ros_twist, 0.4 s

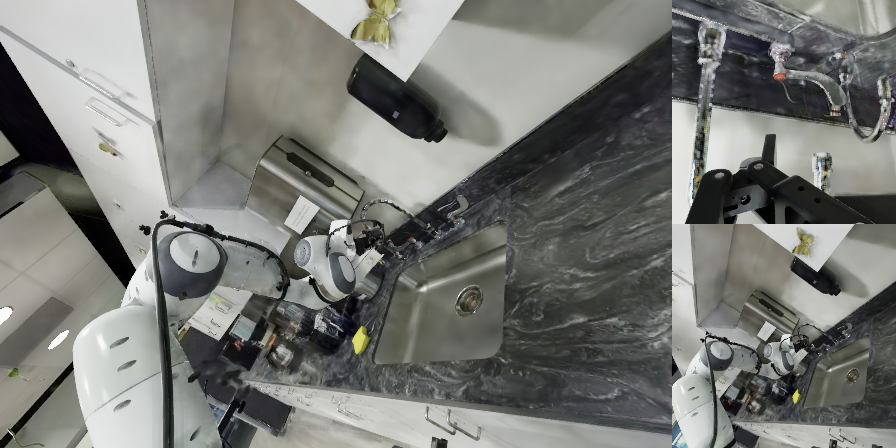R 698 307 201, 68 35 -64, -46 89 0, 87. Camera 125 -446 484, 59 79 -13, 36 -41 -84

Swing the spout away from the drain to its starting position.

twist: {linear: {x: 0.000, y: 0.000, z: 0.001}, angular: {x: 0.00, y: 0.00, z: 0.00}}
gripper: {position: 0.088}
